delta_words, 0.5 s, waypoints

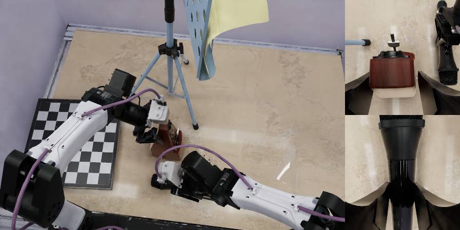R 43 895 148, -55 83 12, 21 -1 98, 34. L -25 770 292, 85 51 -15, -16 -1 -99, 60. Camera 918, 0 91 41, 100 0 0

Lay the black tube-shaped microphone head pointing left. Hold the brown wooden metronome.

R right 3 up 25 near 3 tipnear 1 open 21 L tipaway 0 close 41
